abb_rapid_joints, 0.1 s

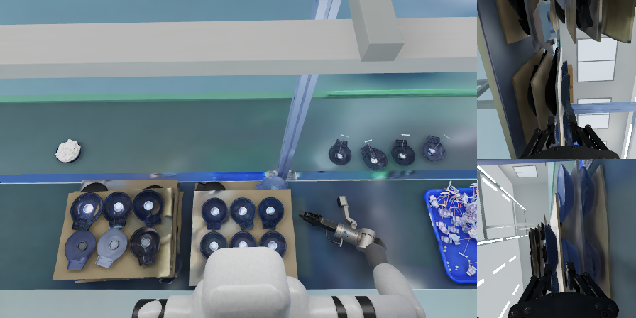R joints 2 47 -35 -60 88 43 66, 350 -222 85, 43 90 -4, -2 -3 -100, 20. L joints 75 -8 0 -89 -83 0 -72, 52 181 86, 100 1 -7, 7 0 100, 19. Camera 27 10 1314, 42 1 -91, -1 -100 -2
T_ROB_R: MoveAbsJ [2.0,47.3,-35.3,-60.3,88.2,43.3,66.3], vmax, fine, tool0;
T_ROB_R: g_MoveTo 19.9;
T_ROB_L: MoveAbsJ [75.0,-8.4,-0.3,-89.2,-83.2,0.0,-72.1], vmax, fine, tool0;
T_ROB_L: g_MoveTo 18.8;

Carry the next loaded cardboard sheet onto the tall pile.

T_ROB_R: MoveAbsJ [2.4,47.1,-35.4,-60.0,88.1,43.2,66.5], vmax, fine, tool0;
T_ROB_R: g_MoveTo 20.6;
T_ROB_L: MoveAbsJ [74.6,-8.4,0.1,-89.0,-83.2,-0.2,-72.0], vmax, fine, tool0;
T_ROB_L: g_MoveTo 19.0;
